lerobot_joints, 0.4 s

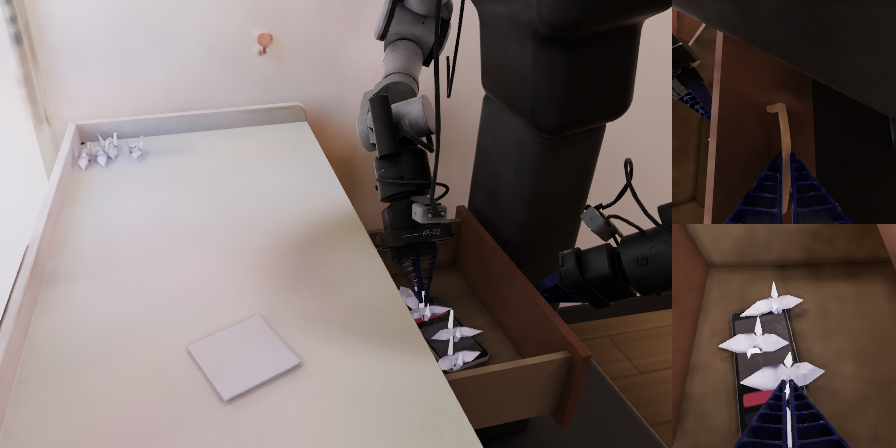R joints -21 -25 65 -93 -43 38 -127, 168 99 -77, 1 71 -70, 100 -1 0, 5. L joints 51 30 -25 -91 -32 -31 133, 7 147 -70, 55 -57 -61, -74 0 -67, 9. Camera 478 771 516, -21 -82 -53, -97 24 0
{"right_j1.pos": -20.7, "right_j2.pos": -25.0, "right_j3.pos": 65.2, "right_j4.pos": -93.1, "right_j5.pos": -43.4, "right_j6.pos": 37.5, "right_j7.pos": -126.8, "right_grip.pos": 5, "left_j1.pos": 51.5, "left_j2.pos": 29.8, "left_j3.pos": -24.9, "left_j4.pos": -91.1, "left_j5.pos": -32.0, "left_j6.pos": -31.4, "left_j7.pos": 132.9, "left_grip.pos": 8}

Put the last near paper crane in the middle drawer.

{"right_j1.pos": -20.9, "right_j2.pos": -25.4, "right_j3.pos": 65.5, "right_j4.pos": -93.3, "right_j5.pos": -43.9, "right_j6.pos": 37.6, "right_j7.pos": -127.0, "right_grip.pos": 25, "left_j1.pos": 51.5, "left_j2.pos": 29.8, "left_j3.pos": -24.9, "left_j4.pos": -91.1, "left_j5.pos": -32.0, "left_j6.pos": -31.4, "left_j7.pos": 132.9, "left_grip.pos": 0}
